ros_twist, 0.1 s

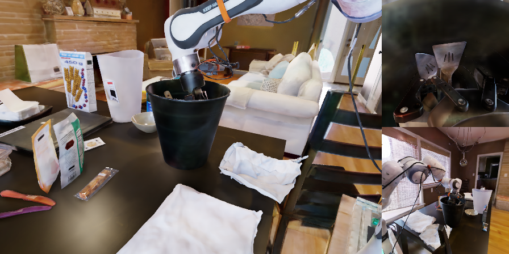R 546 -122 170, -43 2 -90, -25 96 14, 72. Camera 156 492 471, 53 -74 -41, -80 -60 4

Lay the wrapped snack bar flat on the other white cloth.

twist: {linear: {x: 0.000, y: 0.000, z: 0.000}, angular: {x: 0.00, y: 0.00, z: 0.00}}
gripper: {position: 0.072}
